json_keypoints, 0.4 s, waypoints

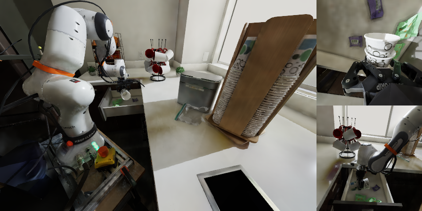R 512 352 -83, 3 7 -100, -90 44 0, 76. Camera -71 -508 412, 68 49 -55, 59 -81 1
{"arm": {"points": [508.0, 343.2, 36.8, 554.8, 330.6, -83.0, 468.4, 373.2, -82.6]}}

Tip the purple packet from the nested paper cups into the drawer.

{"arm": {"points": [509.2, 344.1, 32.6, 549.6, 329.7, -87.1, 474.6, 368.5, -87.3]}}
